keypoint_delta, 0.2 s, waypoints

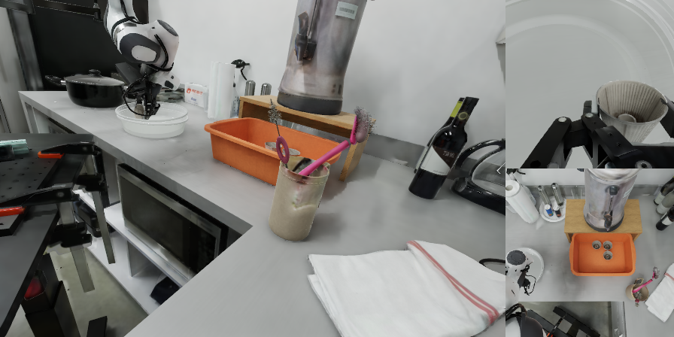R -410 238 895, -40 88 24, -71 -47 53, 59. Camera 299, 6 42 91, 99 -14 0

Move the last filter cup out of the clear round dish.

R530434466482486498530530444
